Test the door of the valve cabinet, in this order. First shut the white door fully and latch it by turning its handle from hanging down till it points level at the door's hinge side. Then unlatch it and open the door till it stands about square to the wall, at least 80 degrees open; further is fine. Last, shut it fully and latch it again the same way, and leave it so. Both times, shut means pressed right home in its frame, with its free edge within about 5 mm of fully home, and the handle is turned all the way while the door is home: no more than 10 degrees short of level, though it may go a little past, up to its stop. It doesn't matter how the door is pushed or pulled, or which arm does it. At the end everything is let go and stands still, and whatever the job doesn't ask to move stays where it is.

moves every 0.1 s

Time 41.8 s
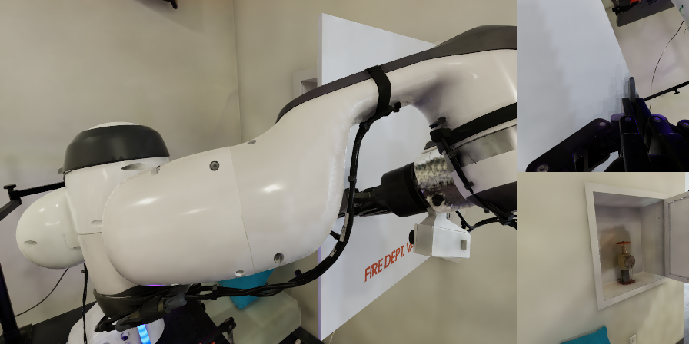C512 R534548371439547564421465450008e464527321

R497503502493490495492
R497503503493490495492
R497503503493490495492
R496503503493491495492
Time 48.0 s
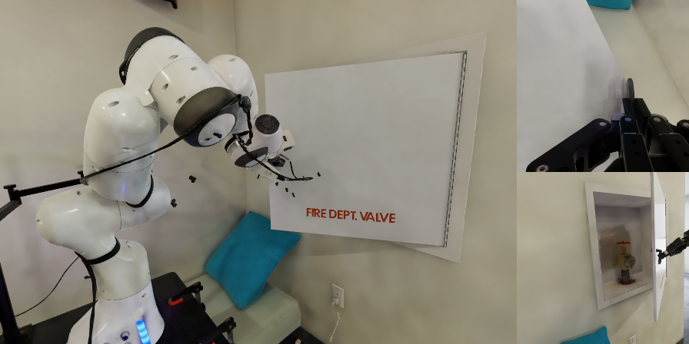C512 R510549518505550587414458528008e471487364

R522501544495511492493
R523501547496512491493
R520501538496510491493
R522501537496511491493
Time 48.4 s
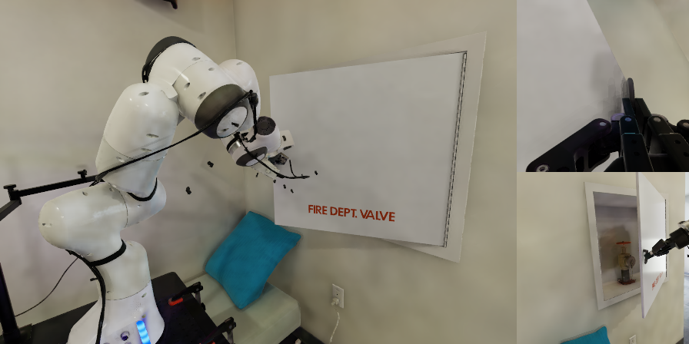C512 R515549531513548587416458535008e474485379

R522501536496511491493
R524501539497512492493
R520501530496510492493
R521501530496510492493
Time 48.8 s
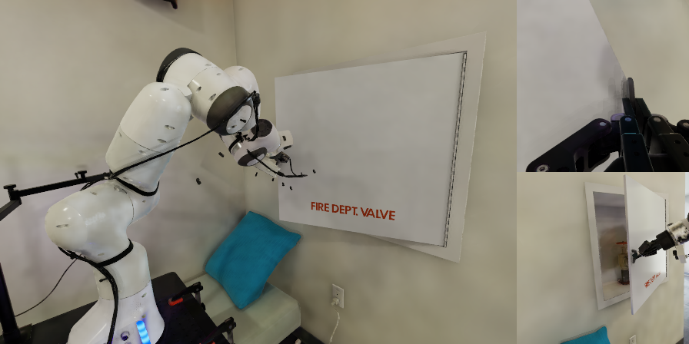C512 R521549544522546586419459542008e474486394

R522501529496511493493
R524501532497512493493
R519501524497510494493
R520501524498510494493
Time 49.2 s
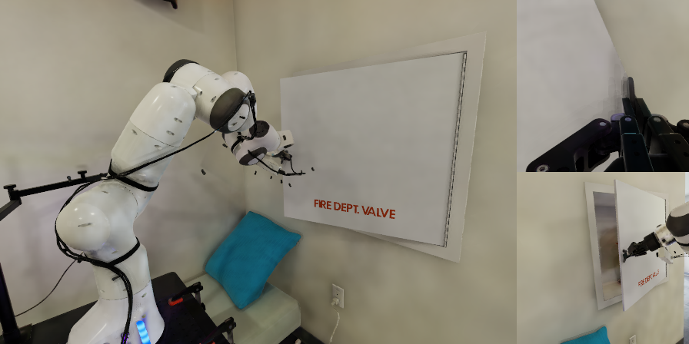C512 R528549554531544584422462549008e471487409

R521501525498510495493
R525501530499511495493
R520501524499509495493
R522500525500509495493
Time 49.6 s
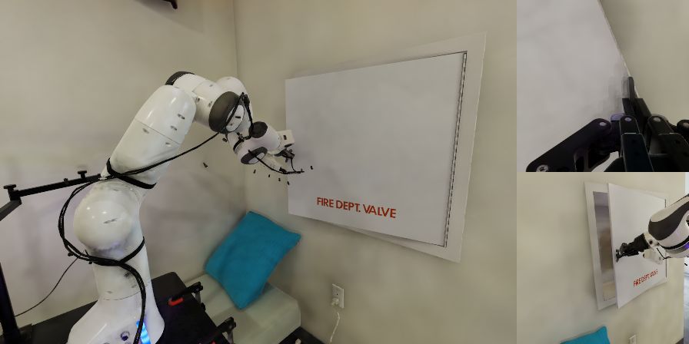C512 R534549562539543581426463555008e467489421

R525501528500509495493
R530500533501510495493
R526500528501508495493
R527501528500508495493
